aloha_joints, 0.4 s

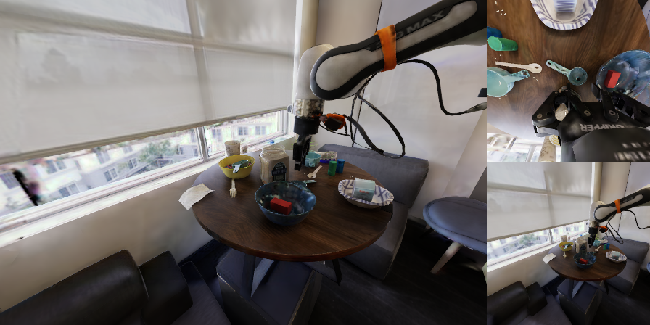R joints 13 10 -9 -101 4 115 -11, 625 54 109, 5 5 -100, -24 97 3, 55. Camera 372 550 348, 69 -62 -38, -69 -72 -7
[0.223, 0.179, -0.164, -1.766, 0.065, 2.003, -0.184, 0.62]

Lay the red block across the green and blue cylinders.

[0.290, 0.179, -0.128, -1.743, 0.020, 1.950, 0.011, 0.66]
